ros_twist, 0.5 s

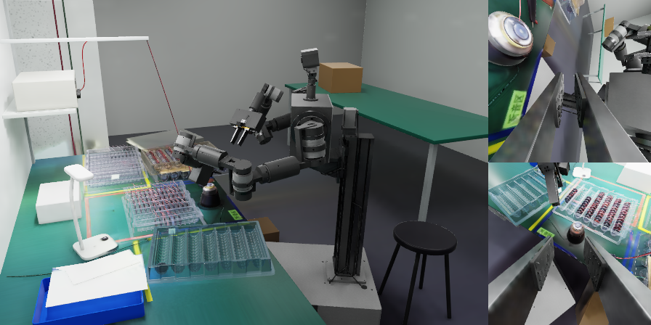R 401 29 271, 38 57 -73, 84 -55 1, 34. L 459 199 191, -35 -80 -48, -36 -36 86, 11. Base. Camera 159 1920 865, 10 -93 -34, -99 -11 0

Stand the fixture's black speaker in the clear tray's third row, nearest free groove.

right_twist: {linear: {x: 0.000, y: 0.000, z: 0.000}, angular: {x: 0.00, y: 0.00, z: 0.00}}
right_gripper: {position: 0.033}
left_twist: {linear: {x: 0.000, y: 0.000, z: 0.000}, angular: {x: 0.00, y: 0.00, z: 0.00}}
left_gripper: {position: 0.010}
cmd_vel: {linear: {x: 0.041, y: 0.024}, angular: {z: 0.000}}
